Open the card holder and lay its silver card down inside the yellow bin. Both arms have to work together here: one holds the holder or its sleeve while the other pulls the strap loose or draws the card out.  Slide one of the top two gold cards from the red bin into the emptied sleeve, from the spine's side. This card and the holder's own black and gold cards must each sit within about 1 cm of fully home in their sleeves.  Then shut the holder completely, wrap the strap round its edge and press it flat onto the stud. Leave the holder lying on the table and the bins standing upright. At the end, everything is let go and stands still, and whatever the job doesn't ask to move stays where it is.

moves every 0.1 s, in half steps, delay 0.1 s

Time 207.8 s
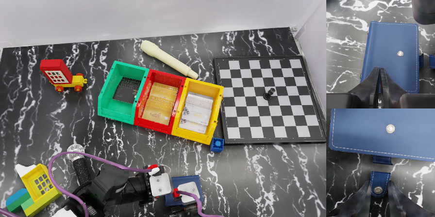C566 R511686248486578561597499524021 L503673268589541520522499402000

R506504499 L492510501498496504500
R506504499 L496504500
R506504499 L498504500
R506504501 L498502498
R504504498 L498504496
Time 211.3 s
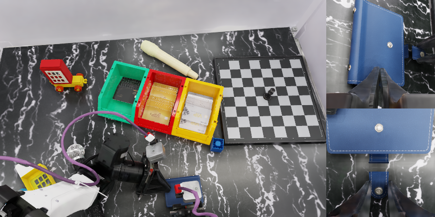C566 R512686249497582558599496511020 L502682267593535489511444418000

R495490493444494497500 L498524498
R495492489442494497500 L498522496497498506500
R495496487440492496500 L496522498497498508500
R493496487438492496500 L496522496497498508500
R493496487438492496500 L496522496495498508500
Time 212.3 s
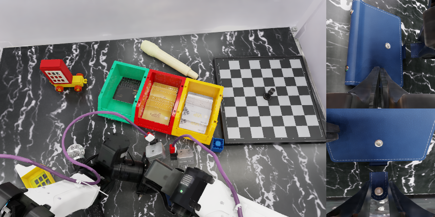C566 R511682254504599511599495511020 L503682268594533488509444418000

R491492489478498504500 L496520496495498508500
R491494487480498504500 L496520496495498508500
R494494483482498504500 L496520496495498508500
R494496481483498506500 L496520496497498508500
R494496479483500506500 L496520496495498508500
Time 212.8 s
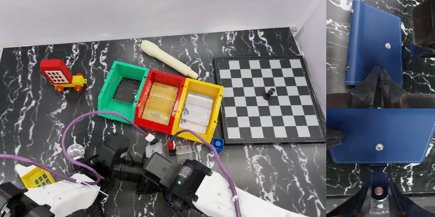C566 R511681255505600508599494512020 L503682268594533488509444418000

R494496479483500506500 L496520496495498508500
R494496479483500506500 L496520496495498508500
R494496479486500505500 L496520496495498508500
R494496479486500505500 L496520496495498508500
R492498481488498503500 L496520496497498508500
R494498483490498503500 L496520496497498508500
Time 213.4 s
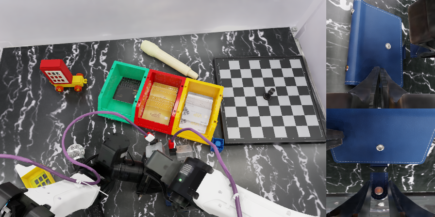C566 R511681255503600505599496512020 L503682267594533488509444418000

R495498486492498503500 L496522498497498508500
R497498490 L496520498497498508500
R499498494 L496520498497498508500
R500498496 L496522498497496508500
L496522498497496508500
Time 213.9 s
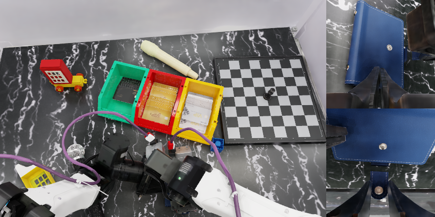C566 R510681254502600501599498512020 L503682267594532488508444418000

L496522500497496508500
L496522500497496510500
L496522500497496510500
R502500496514504499514 L496522500497496510500
R501502490526508500513 L496522500497496510500
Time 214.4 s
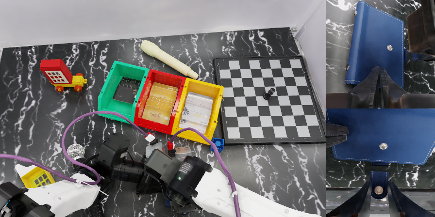C566 R510681253501600501599499512021 L503682267594532488508444418000

R502512474540512502511 L496520498497496508500
R511528465552514501500 L496520498497496508500
R519538472560518500500 L496520498497496508500
R521540486564522500500 L496520498497496508500
R529528515562524502500 L496520498497496508500
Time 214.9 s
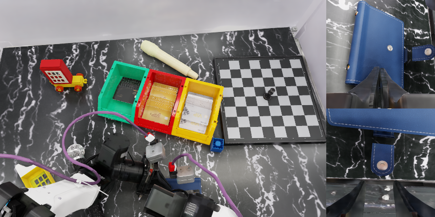C566 R511682241499599514599499513033 L503682267594533488509444418000

R535518533558526503500 L496520498497496508500
R529504557556522503500 L496520498497496508500
R518496568554518503500 L496520498497496508500
R509490571544512500500 L496520498497496508500
R509486573536510499500 L496520498497496508500
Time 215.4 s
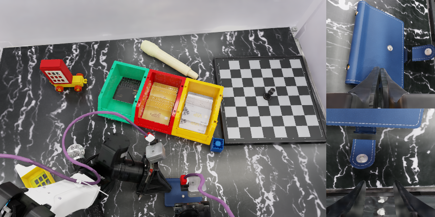C566 R514684242499594535600499506033 L503682267594533488509444418000

R511482575528508499500 L496520498497496508500
R509476579524506498500 L496520498497496508500
R504476585522504498500 L496520498497496508500
R498478582518502500500 L496520498497496508500
R499486578516500498500 L496520498497496508500
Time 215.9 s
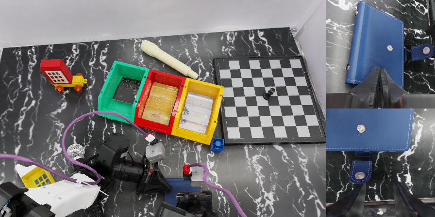C566 R515681250500592539600499502033 L503682267594533488509444418000

R501496572512500497500 L496520498497496508500
R498504564510498497500 L496520498497496508500
R497512558508498497500 L496520498497496508500
R496510548510500497500 L496520498497496508500
R496512546510500497500 L496520498497496508500
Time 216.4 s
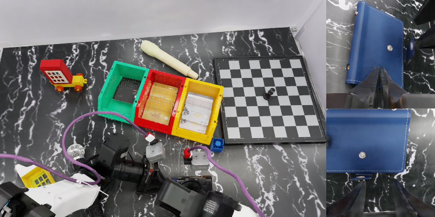C566 R515680257500593537600499503033 L503682267594533488509444418000

R496514546512502497500 L496520498497496508500
R496514546512502497500 L496520498497496508500
R496518544514504497500 L496520498497496508500
R496520542514504499500 L496520498497496508500
R496522540516504500500 L496520498497496508500
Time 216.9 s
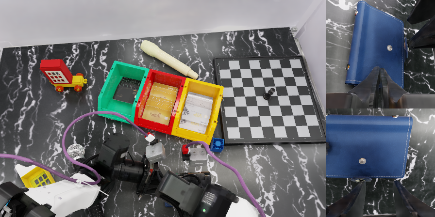C566 R515681259500594535600499504033 L503682267594533488509444418000

R496524538516504500500 L496520498497496508500
R497524536516506498500 L496520498497496508500
R497522536516506498500 L496518498497496508500
R499520534516506498500 L496520498497496508500
R501518532516506498500 L496520498497496508500
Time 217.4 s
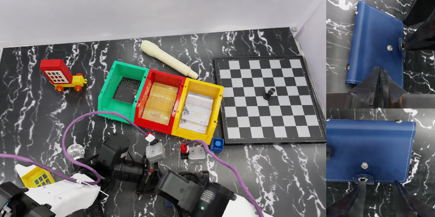C566 R514682260499594534600499505033 L503682267594533488509444418000

R503516532516506498500 L496520498497496508500
R505516531516506498500 L496520498497496508500
R507514529514506495500 L496518498497496508500
R514512523513506495500 L496520498497496508500
R515506515509504493500 L496520498497496508500
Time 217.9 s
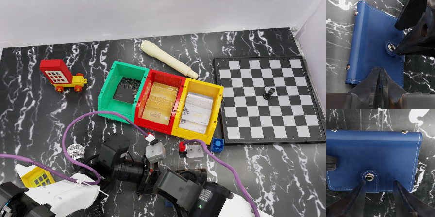C566 R513684262498593538600501504033 L503682267594533488509444418000

R513502507507502495500 L496518498497496508500
R512500505505502494500 L496520498497496508500
R512500505505502494500 L496520498497496508500
R512500505505502494500 L496518498497496508500
R512500505504502496500 L496520498497496508500
R510500503 L496520498497496508500
R510502503 L496520498497496508500
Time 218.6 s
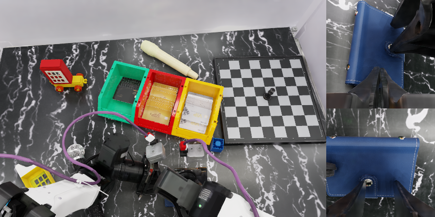C566 R513684263499592540600500503033 L503682267594533488509444418000

R510502501 L496520498497496508500
R510502501 L496520498497496508500
R508502501 L496520498497496508500
R508500501 L496520498497496508500
R510502501 L496520498497496508500
R510500501 L496520498497496508500
R508500501 L496520498497496508500
R508500501 L496520498497496508500
R508502501 L496520498497496508500
R504486502504500500500 L498504502501496506500
R500470504507500507500 L499488506506496503500
R497460506509500511500 L501478506508496501500
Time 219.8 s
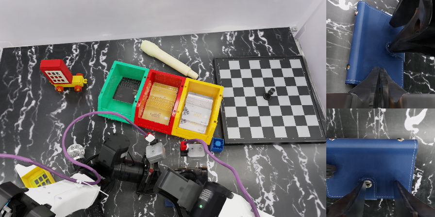C566 R514684264499591542600500503033 L503682267594533488509444418000

R492452501506500517500 L503468508512496499500
R482458496500498516500 L501468508510498499500
R483472490497496514500 L501470508510498497500
R490474483493496507500 L487458509516504498500
R494466477493496505500 L473448510520508498500
